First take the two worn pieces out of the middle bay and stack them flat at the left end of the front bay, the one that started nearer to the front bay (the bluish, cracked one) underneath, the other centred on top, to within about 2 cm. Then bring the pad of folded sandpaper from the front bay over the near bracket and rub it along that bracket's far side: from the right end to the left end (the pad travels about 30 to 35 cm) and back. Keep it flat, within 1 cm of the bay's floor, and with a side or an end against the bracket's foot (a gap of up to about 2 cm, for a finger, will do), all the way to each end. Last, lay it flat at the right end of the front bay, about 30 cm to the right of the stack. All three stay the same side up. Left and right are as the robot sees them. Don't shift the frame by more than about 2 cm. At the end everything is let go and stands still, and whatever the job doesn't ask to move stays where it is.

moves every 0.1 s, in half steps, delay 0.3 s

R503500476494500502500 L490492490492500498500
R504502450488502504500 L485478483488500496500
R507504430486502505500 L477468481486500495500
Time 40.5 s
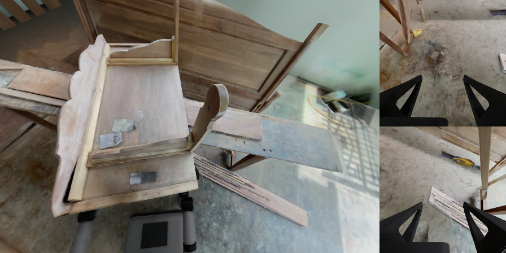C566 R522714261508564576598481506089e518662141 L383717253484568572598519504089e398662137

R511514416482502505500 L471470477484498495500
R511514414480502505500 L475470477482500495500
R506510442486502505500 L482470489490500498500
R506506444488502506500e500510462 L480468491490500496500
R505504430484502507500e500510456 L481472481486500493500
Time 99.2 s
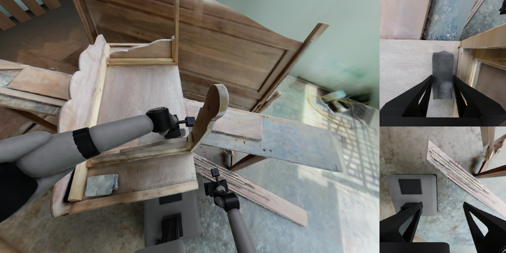C566 R557693235498598518599499515089e560596161 L497634299517598501516498401044e435547245

L506514503
L504510503
L502504500
hold
hold
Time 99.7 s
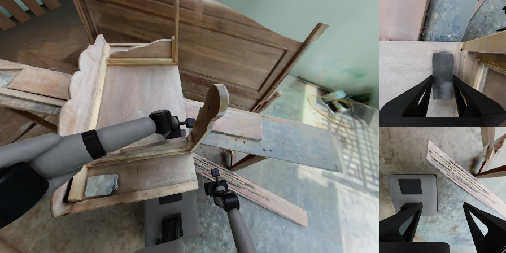C566 R557693235498598518599499515089e560596161 L497638300517598501516498401044e436550245

hold
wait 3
L490500497
L481502491
L459502488
L436502492
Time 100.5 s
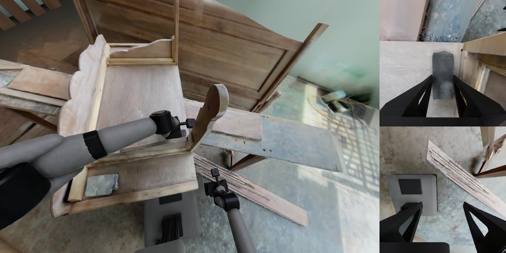C566 R557693235498598518599499515089e560596161 L498639300517598502516499401044e436550245

L421502490
L412500491
L423500490
L425500491
L421500488
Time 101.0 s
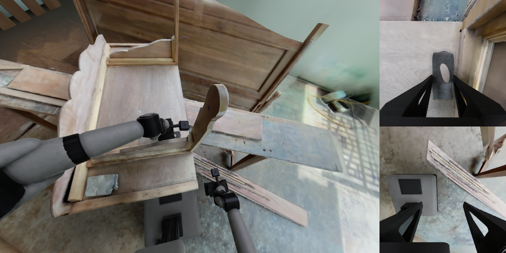C566 R557693235498598518599499515089e560596161 L486639297518598502515499401044e426548242

L425500489
L421500490
L421500486
L425500487
L421500486
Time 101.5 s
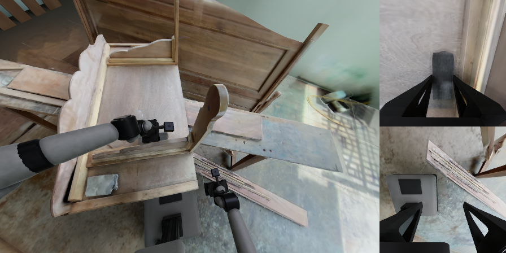C566 R557693235498598518599499515089e560596161 L470639295518598503515500401044e415544237

L420500484
L425500485
L423500484
L420500484
L421500484
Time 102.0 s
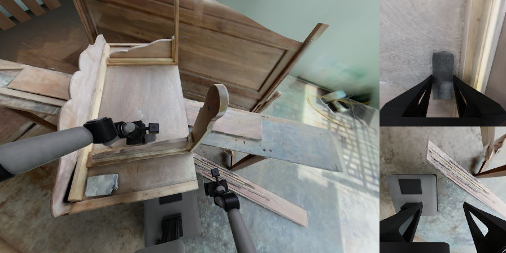C566 R557693235498598518599499515089e560596161 L456639293519598503515500401044e407540232

L421500486
L419500486e469492467
L423500486e472494470
L423498486
L427498485
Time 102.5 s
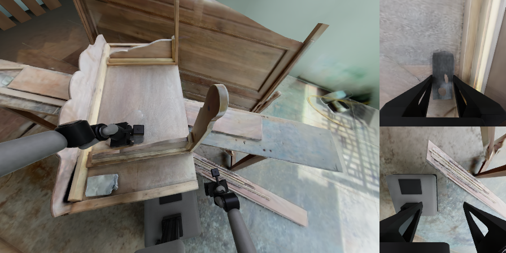C566 R557693235498598518599499515089e560596161 L439639290518598502514500401044e400537225

L433498488
L427500487
L435498488
L447498490
L453498491
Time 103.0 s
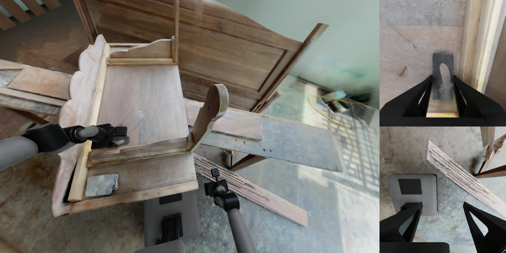C566 R557693235498598518599499515089e560596161 L424639288518598503515500401044e396535219

L471498494
L481498495
L496498497
L508498499
L530498502
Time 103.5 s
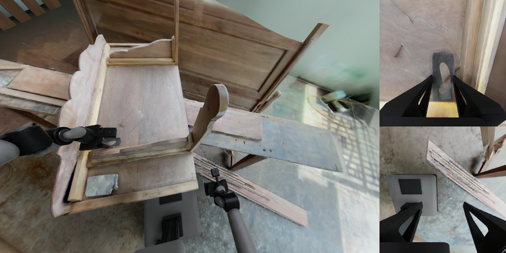C566 R557693235498598518599499515089e560596161 L415639286518598503515500401044e394533216

L545498507
L573496513
L589496514
L585498511
L582498509
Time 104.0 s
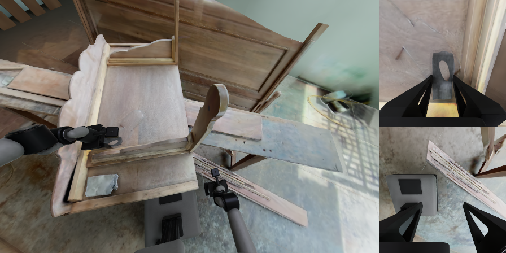C566 R557693235498598518599499515089e560596161 L419639287516599503517500401044e395534218

L582498509
L586498509
L584498509e524526526
L581498511e524528526
L580500506
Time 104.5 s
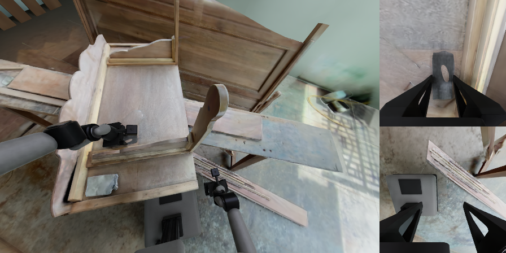C566 R557693235498598518599499515089e560596161 L437639290517599503516500401044e400537224

L580500508
L584500509
L581498511
L577498510
L577498512
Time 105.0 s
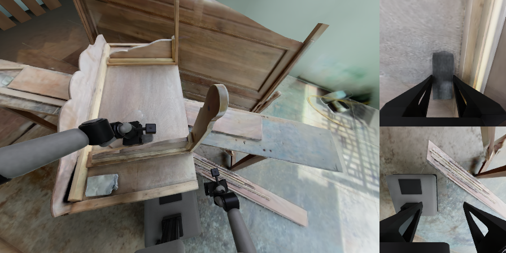C566 R557693235498598518599499515089e560596161 L458639293517599502515499401044e408543231

L577498510
L579498510
L579498510
L573498509
L550498504
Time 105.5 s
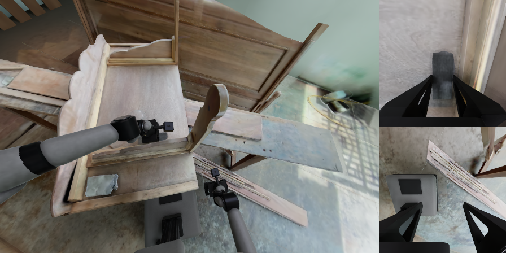C566 R557693235498598518599499515089e560596161 L476639296517599502516499401044e418548238

L538498504
L531498507
L531498509
L532498503
L524498504
